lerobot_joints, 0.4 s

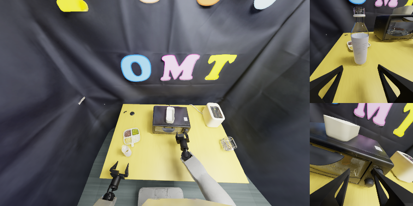R joints 8 -15 24 76 3 12 -25, 550 -169 163, 99 -1 -14, 4 -95 31, 59. L joints -30 26 -14 -74 23 -38 2, 321 322 78, 96 -17 -20, -17 -99 0, 89. Torso joints -30. Base. Camera 161 59 995, 66 0 -75, 0 -100 0
{"right_j1.pos": 7.6, "right_j2.pos": -14.6, "right_j3.pos": 24.0, "right_j4.pos": 75.7, "right_j5.pos": 3.0, "right_j6.pos": 12.2, "right_j7.pos": -25.0, "right_grip.pos": 65, "left_j1.pos": -30.0, "left_j2.pos": 26.2, "left_j3.pos": -13.5, "left_j4.pos": -74.5, "left_j5.pos": 22.6, "left_j6.pos": -37.9, "left_j7.pos": 1.9, "left_grip.pos": 99, "t1.pos": -30.0, "forward.pos": 0.0, "left.pos": 0.0, "turn_left.pos": 0.0}

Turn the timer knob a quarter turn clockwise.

{"right_j1.pos": 7.7, "right_j2.pos": -18.1, "right_j3.pos": 26.1, "right_j4.pos": 73.2, "right_j5.pos": 14.6, "right_j6.pos": 9.5, "right_j7.pos": -32.2, "right_grip.pos": 66, "left_j1.pos": -30.0, "left_j2.pos": 26.2, "left_j3.pos": -13.5, "left_j4.pos": -74.5, "left_j5.pos": 22.6, "left_j6.pos": -37.9, "left_j7.pos": 1.9, "left_grip.pos": 100, "t1.pos": -30.0, "forward.pos": -0.3, "left.pos": -0.1, "turn_left.pos": 0.0}
